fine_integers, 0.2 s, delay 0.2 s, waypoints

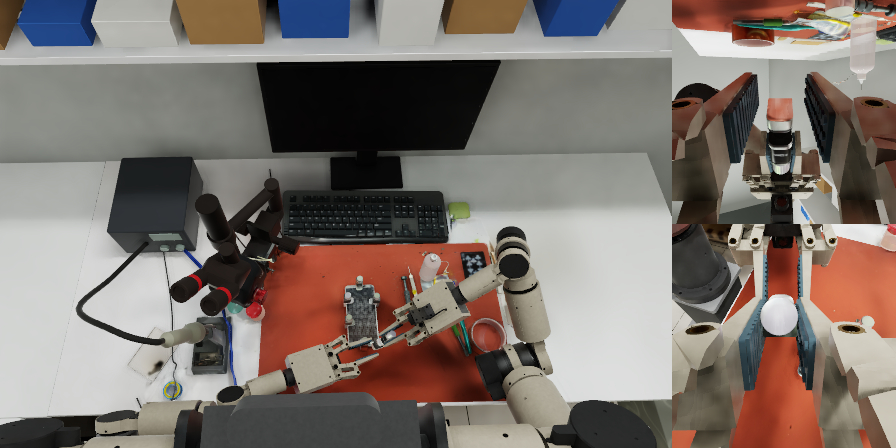R 256 -156 161, -25 69 -68, 94 34 0, 16. L 242 -114 113, 33 -91 -24, 94 34 0, 27. Camera 7 -23 1190, 45 -2 -89, -3 -100 1
25596,-15644,16113,-13741,-19669,-6000,1601,24160,-11441,11277,10832,15574,-8568,2723

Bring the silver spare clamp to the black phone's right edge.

25683,-15761,16629,-13799,-19514,-6041,563,24065,-11279,11392,10851,15558,-8554,2788
